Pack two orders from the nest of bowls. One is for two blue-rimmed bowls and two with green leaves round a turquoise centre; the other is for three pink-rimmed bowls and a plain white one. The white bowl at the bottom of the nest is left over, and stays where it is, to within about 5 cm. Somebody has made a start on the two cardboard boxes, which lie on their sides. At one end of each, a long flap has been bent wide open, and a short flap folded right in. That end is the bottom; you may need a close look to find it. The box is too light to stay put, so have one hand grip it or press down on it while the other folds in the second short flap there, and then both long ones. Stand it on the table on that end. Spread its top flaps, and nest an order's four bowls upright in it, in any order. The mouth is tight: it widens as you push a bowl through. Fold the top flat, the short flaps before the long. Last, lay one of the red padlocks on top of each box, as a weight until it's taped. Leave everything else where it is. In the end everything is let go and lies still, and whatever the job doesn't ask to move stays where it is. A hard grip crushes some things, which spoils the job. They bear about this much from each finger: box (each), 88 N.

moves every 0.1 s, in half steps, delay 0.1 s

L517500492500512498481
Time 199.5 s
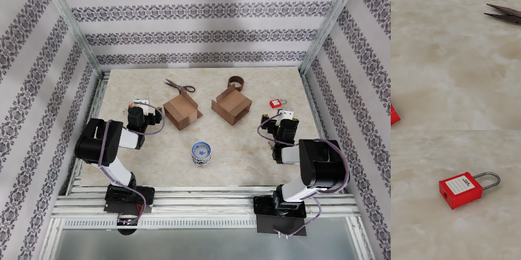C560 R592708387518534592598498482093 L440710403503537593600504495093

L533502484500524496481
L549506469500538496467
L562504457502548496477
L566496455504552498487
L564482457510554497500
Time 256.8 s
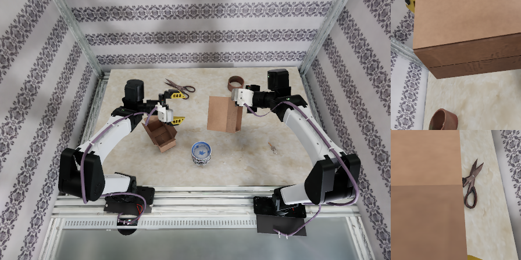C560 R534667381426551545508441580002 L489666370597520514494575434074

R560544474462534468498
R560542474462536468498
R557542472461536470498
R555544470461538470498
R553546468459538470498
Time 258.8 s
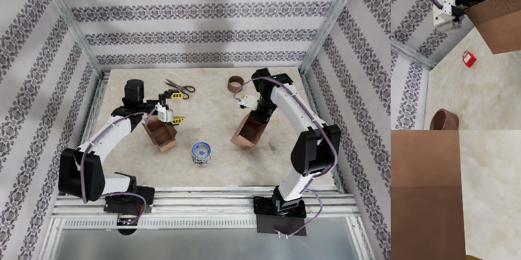C560 R567694373510599509553487584002 L489666370597520514494575434074

R529582473456520481498
R525566471462514486498
R521558474471510489498
R520552476477508490498
R521554470479506490498
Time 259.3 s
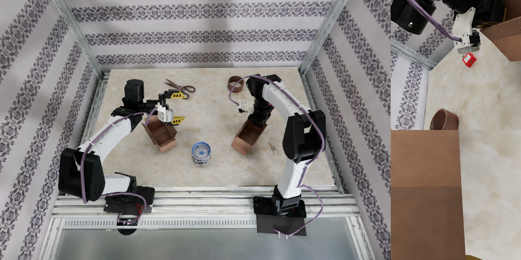C560 R569705373516599494559495580002 L489666370597520514494575434074

R522564461475506489498
R522552459475506491498
R520536466479506490498
R519526468481506492528
R520522466481504490528
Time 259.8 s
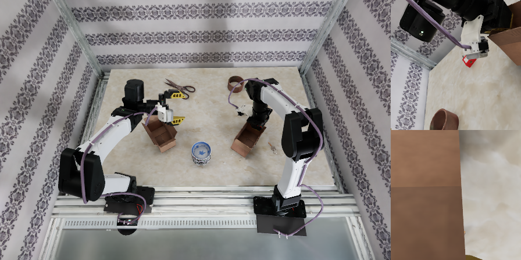C560 R569711373517598492560496580006 L489666370597520514494575434074

R520522464479504490520
R520522464479504490500
R518520466481504492500
R517512470483504494500
R512502477487502495500
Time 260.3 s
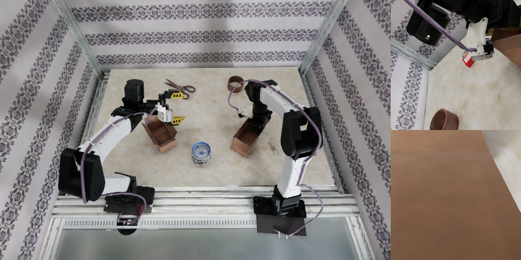C560 R570713371519597488561498579029 L489666370597520514494575434074

R506498485492500497500
R494452485501502514500
R486406483509504531500
R485368496523506542500
R483338512539504546500
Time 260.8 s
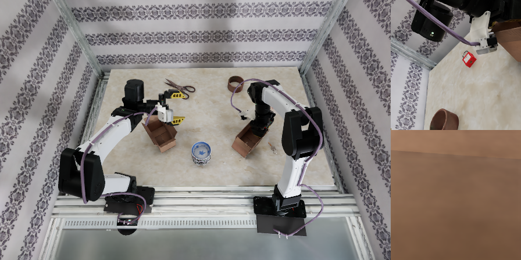C560 R573710367517597482564504577029 L489666370597520514494575434074

R460378500536498536510
R440430480525492524510
R435474473514490515506
R435492473507492511511
R448488481509498513511
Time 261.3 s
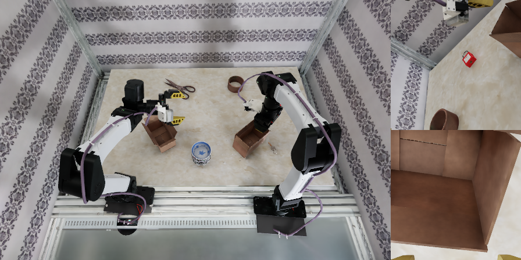C560 R569695364506600494564501577041 L489666370597520514494575434074

R455482489513500513506
R459478490514500515500
R459478494514500515500
R461480496514500515500
R461482496513500513500
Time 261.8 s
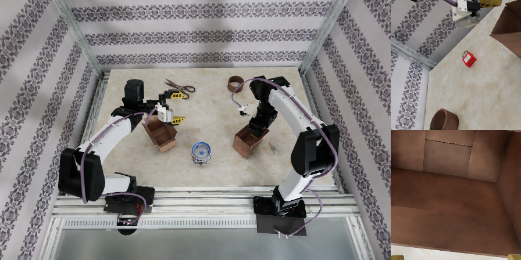C560 R565696360506600493564502577049 L489666370597520514494575434074

R461482494513500513500
R462480498514498515500
R468480501514498515500
R473478507516498514500
R475480507514498515500
